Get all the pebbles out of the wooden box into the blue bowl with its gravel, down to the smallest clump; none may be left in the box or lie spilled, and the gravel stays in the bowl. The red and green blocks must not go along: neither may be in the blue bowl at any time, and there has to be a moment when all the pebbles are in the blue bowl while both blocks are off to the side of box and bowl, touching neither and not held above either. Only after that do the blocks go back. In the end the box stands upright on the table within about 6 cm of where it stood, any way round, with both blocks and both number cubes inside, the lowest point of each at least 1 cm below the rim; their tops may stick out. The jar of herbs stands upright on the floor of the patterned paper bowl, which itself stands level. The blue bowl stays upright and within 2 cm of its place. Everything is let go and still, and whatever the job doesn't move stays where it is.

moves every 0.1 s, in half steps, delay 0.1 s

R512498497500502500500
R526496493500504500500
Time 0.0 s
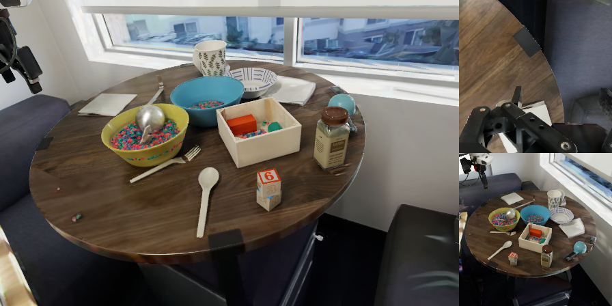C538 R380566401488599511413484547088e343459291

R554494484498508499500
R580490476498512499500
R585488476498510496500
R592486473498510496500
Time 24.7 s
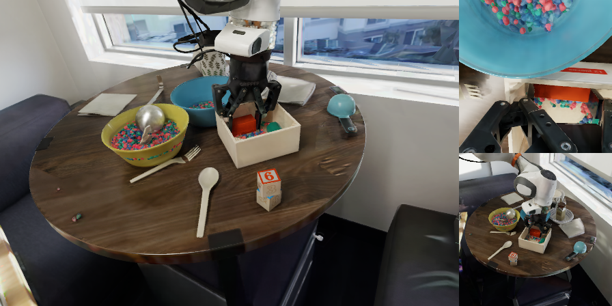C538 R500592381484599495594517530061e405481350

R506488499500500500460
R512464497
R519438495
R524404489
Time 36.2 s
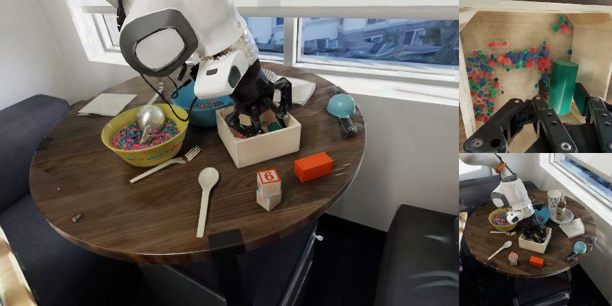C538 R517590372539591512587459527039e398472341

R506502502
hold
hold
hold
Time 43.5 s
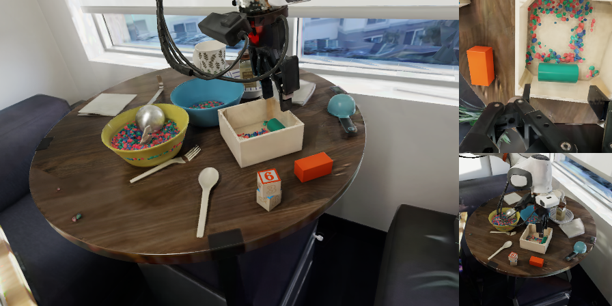C538 R518576375511599495464509593070e403474340

R502496501
R502496501
R502496501
R502496501
R502496501
R502496501
hold
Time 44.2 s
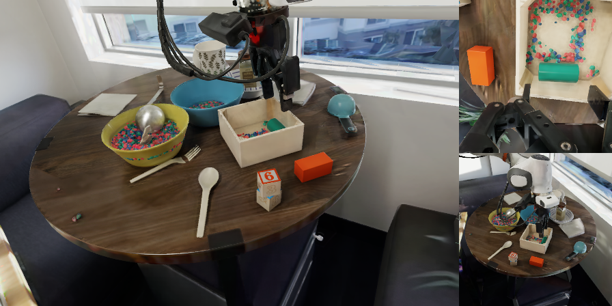C538 R518575375511599495464509593070e403474340

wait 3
R496508499
R494516501
R492534501502500501500
R489552501
R490550503
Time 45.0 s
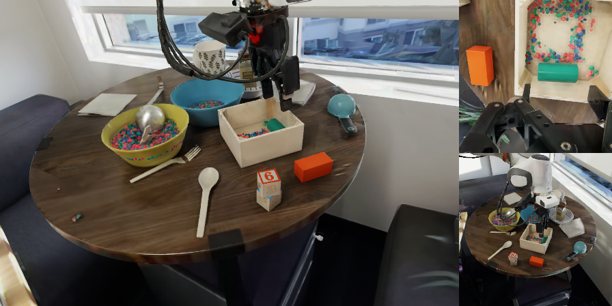C538 R518577375511599495464509593070e403474340

R499554502
R503552502504500501500
R506550502
R506540502
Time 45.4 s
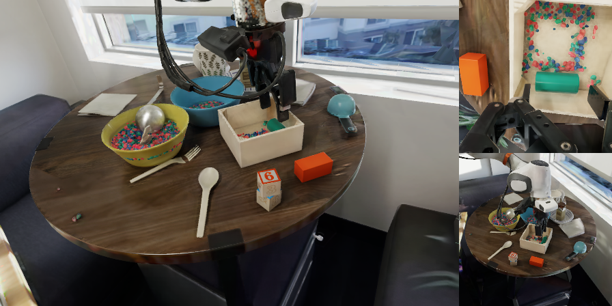C538 R517582375510599495463509593070e404475340

R506536502
R506534505
R505534507
R504536508
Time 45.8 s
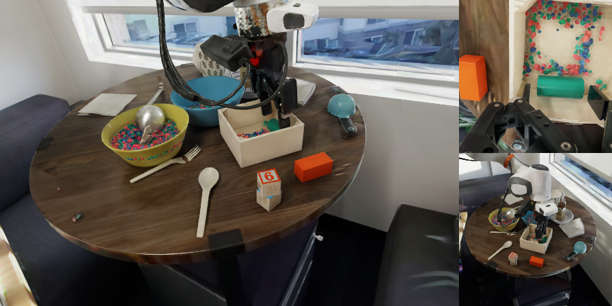C538 R517585375510599494463509593070e405476341

R504532508
R502530507506502499500
R502530507506502499500
R502526507506502499500
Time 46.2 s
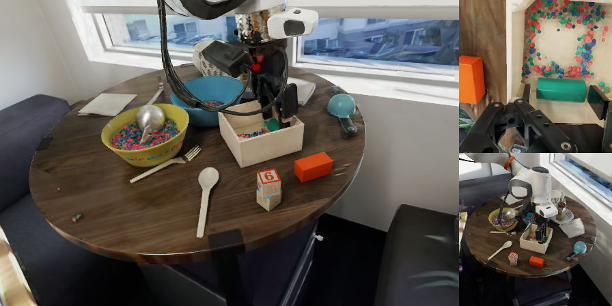C538 R518588375511599494463509592070e406477341

R502522507506502499500
R502520507506502499500
R502518507507502501500
R501516506507502501500
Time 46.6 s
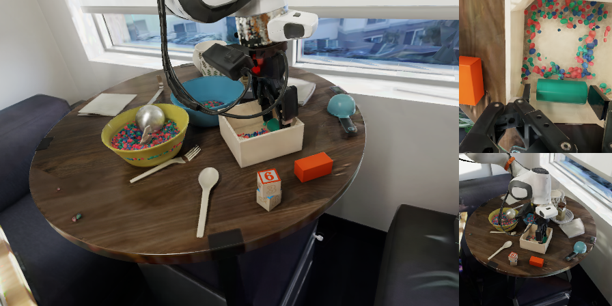C538 R518588375511599494463510592070e406478342

R501516506507502501500
R501516506
R500512503
R500506503
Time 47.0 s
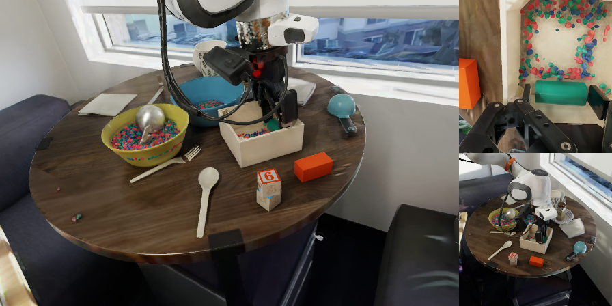C538 R518590375510599497464507593070e407478342

hold
hold
hold
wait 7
R500496500500500500460
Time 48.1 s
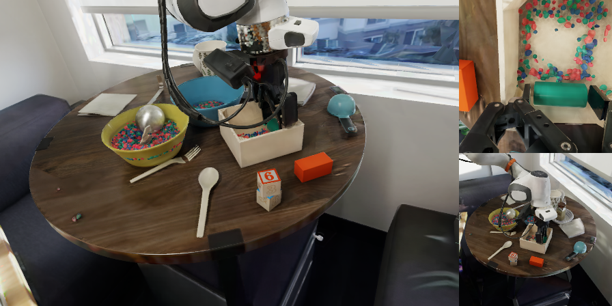C538 R518591375510599497464507593070e407478342

R500496500500500500460
R500496500500500500460
R500496500500500500460
R500498500500500500460
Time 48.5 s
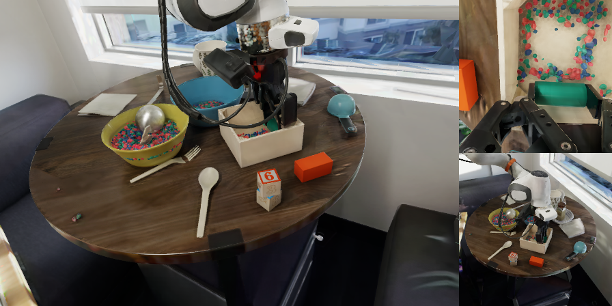C538 R518591375511599497464507593060e407478342

R500498500500500500460
R496492499
R493486499
R488462499
R482440496
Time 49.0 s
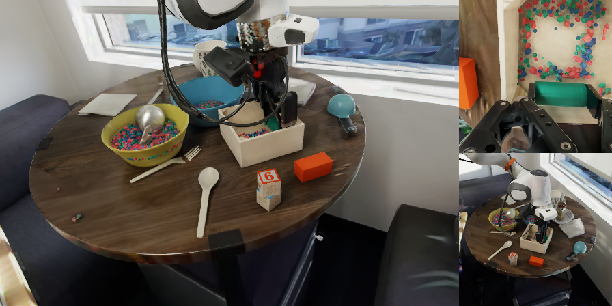C538 R518589376511599498464506593060e406477341

R481408495
R481386495
R507394501496502505490
R535412507496502505490
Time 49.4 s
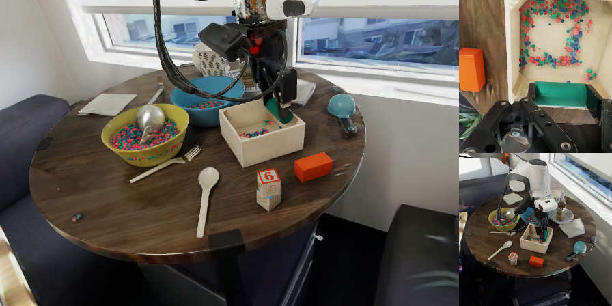C538 R518574377511599501464504593060e404474339

R565452511499504504490
R587490515501506506490
R599518522501506506490
R600550528501504506490
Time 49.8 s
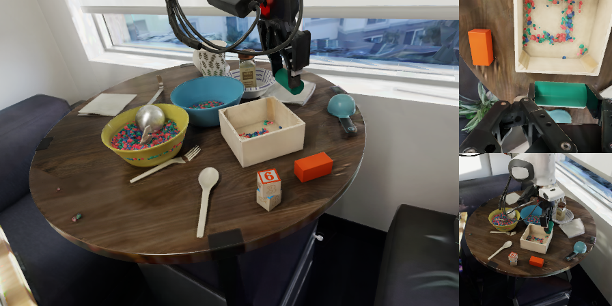C538 R526565379511599502466501594060e407477339

R598572531501504506490
R576568527501502506490
R557580522
R539580515
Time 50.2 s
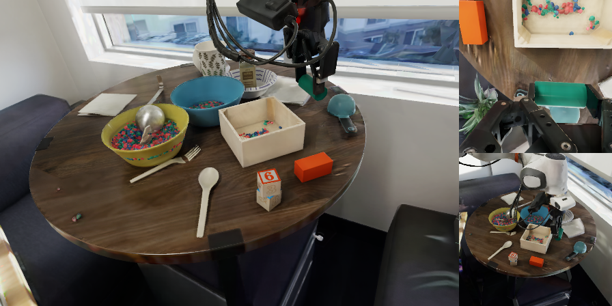C538 R537573381510599504467499595060e416488342

R527578514
R520560510
R517554511
R515548510
